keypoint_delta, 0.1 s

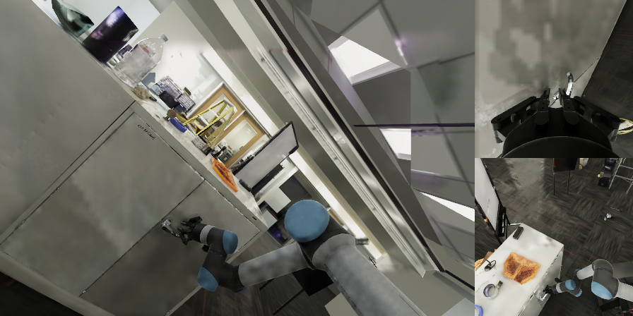R 105 467 707, -53 67 52, 14 67 -72, 20. Camera 184, 6 5 100, 68 -73 0

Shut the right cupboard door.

R494505502504501502503500501
